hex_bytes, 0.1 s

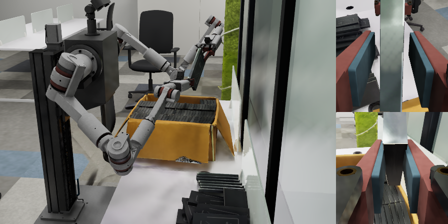R 102 478 1719, 44 11 89, 90 -8 -43, 13. L 162 404 1856, -38 36 -85, -90 7 44, 27. Camera 919, 0 34 94, 100 0 0

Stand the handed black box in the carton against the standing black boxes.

8097FF802800800800E9D7F38017FF800800800BCE
